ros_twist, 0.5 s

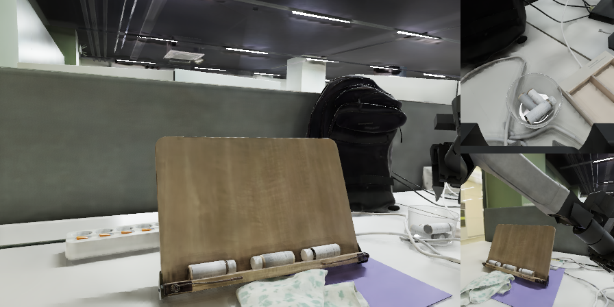R 399 -396 129, 57 -57 -59, -71 -70 -1, 40. Camera -9 322 281, 91 -41 -10, -40 -91 3

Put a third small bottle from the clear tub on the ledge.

twist: {linear: {x: 0.001, y: -0.002, z: 0.001}, angular: {x: 0.00, y: 0.00, z: 0.00}}
gripper: {position: 0.040}
